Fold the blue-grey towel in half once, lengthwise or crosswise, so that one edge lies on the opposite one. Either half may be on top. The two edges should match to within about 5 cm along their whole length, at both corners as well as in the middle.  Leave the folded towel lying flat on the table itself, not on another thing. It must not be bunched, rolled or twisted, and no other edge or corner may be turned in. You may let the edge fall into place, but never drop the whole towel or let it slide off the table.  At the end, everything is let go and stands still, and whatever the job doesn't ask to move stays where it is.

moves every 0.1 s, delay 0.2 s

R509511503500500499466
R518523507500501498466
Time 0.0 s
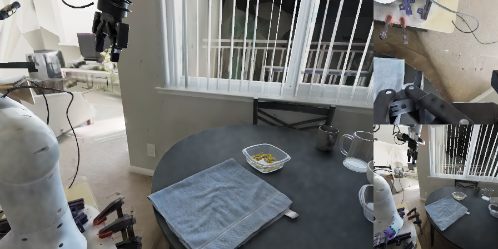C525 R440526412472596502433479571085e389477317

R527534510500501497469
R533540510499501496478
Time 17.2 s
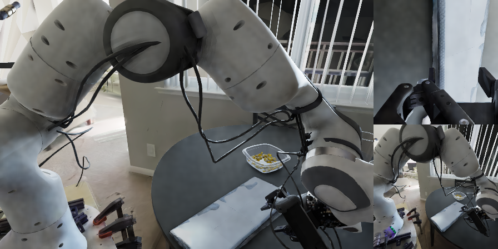C525 R558628367463579549451438562061e485505341

R493441493480501487512
R492458494484501490500
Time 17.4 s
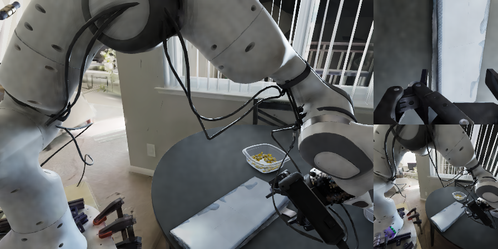C525 R560617365469586540446449567078e478496344

R493471493487502492500
R495486493490502494500
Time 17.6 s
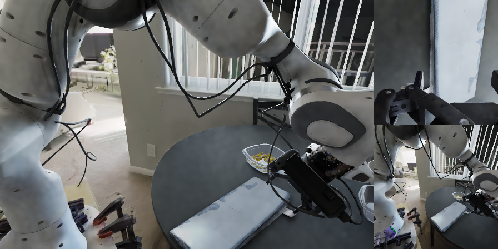C525 R559607365474591533443458571085e472489346

R498495492492502496500
R500499493494501497500
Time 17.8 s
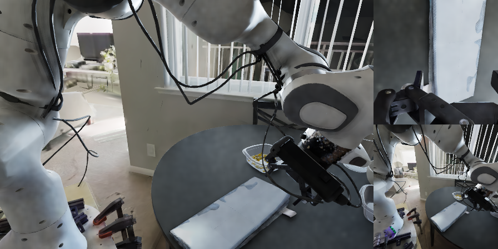C525 R558602366477593530442462572085e467485347

R502500493494501498500
R503500494495501497500
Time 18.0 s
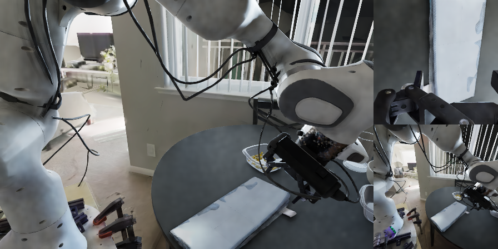C525 R557602365478593529442464573085e466484347

R504499494495501497500
R502498496496501498500
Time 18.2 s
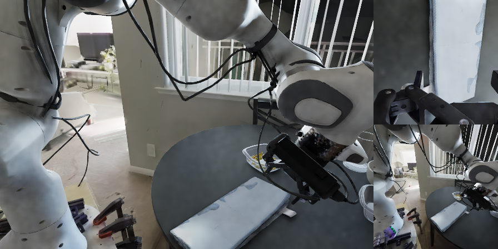C525 R557602365478593528442464573085e466484347

R501497498497501499500
R500498499
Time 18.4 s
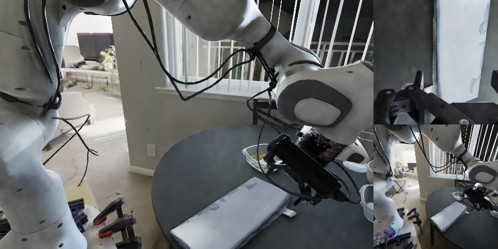C525 R558602364479594526442467574085e465484347

hold
hold
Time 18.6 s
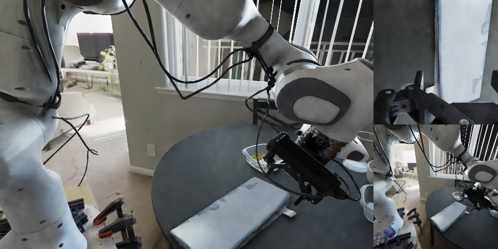C525 R558602364480595525442468575085e465484347

hold
hold
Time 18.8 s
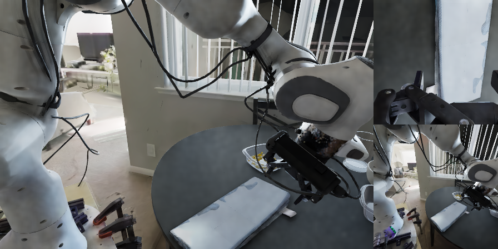C525 R558601364480595524442469575085e464483347

hold
hold
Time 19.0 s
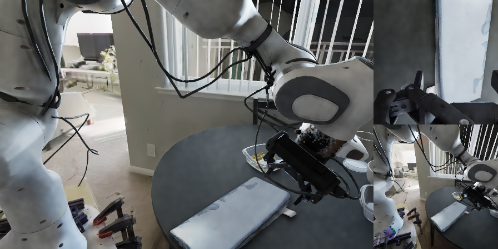C525 R558602363480595524442469575085e464483347

hold
hold
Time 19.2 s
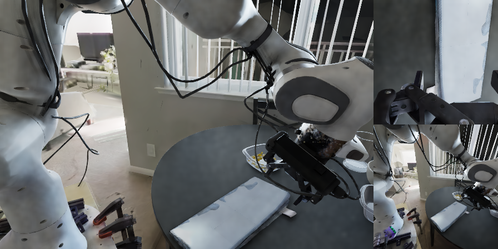C525 R558602363480595524442469575085e464483347

hold
hold
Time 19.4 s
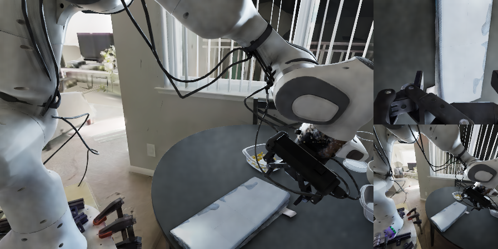C525 R558602363480595524442469575085e464483347

hold
hold
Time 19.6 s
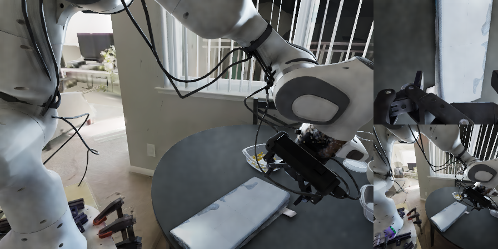C525 R558602363480595524442469575085e464483347

hold
hold
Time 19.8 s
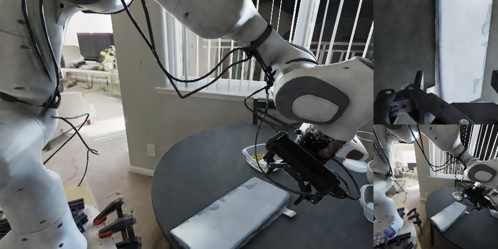C525 R558602363480595524442469575085e464483347

hold
hold
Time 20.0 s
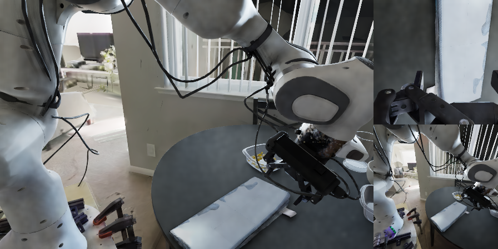C525 R558602363480595524442469575085e464483347

hold
hold
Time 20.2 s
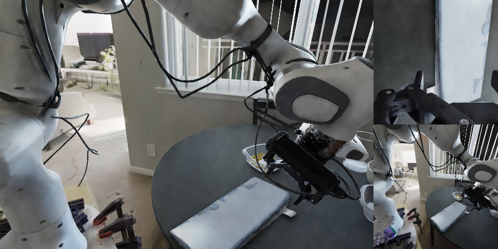C525 R558602363480595524442469575085e464483347

done
